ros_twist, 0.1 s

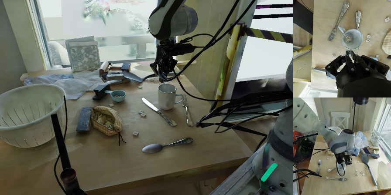R 544 -44 119, -1 1 -100, 16 99 1, 17. Camera -61 539 558, 65 -53 -54, -63 -78 0

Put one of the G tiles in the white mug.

twist: {linear: {x: -0.086, y: 0.042, z: -0.066}, angular: {x: 0.00, y: 0.00, z: 0.12}}
gripper: {position: 0.000}
